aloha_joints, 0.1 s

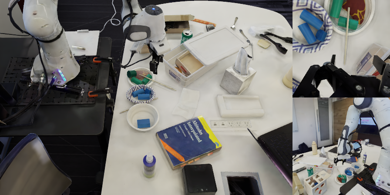R joints 10 29 -1 -147 4 181 28, 444 67 134, 8 2 -100, 40 91 5, 81. Camera 354 -813 1076, 2 59 -81, 100 -3 0
[0.171, 0.504, -0.011, -2.561, 0.064, 3.157, 0.489, 0.91]

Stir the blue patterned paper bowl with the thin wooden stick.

[0.192, 0.474, -0.028, -2.581, 0.065, 3.130, 0.493, 1.00]
